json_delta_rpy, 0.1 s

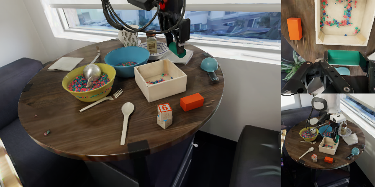R 657 -269 132, 10 -7 -99, 40 91 -3, 60. Camera 237 -578 362, 51 60 -61, 71 -70 -10

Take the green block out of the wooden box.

{"arm": {"position": {"x": 10.8, "y": -5.3, "z": -7.5}, "rotation": {"roll": 0.3, "pitch": -0.2, "yaw": -0.1}, "grip": 0.23}}
